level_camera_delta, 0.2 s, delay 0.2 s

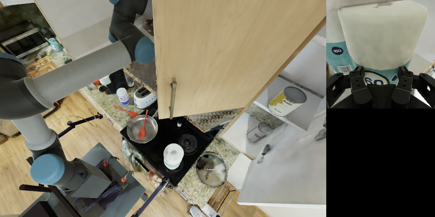R 103 337 606, 87 47 17, 19 0 -98, 56. Camera 1444, 0 85 53, 100 0 0

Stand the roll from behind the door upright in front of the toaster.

R506503502499500500460
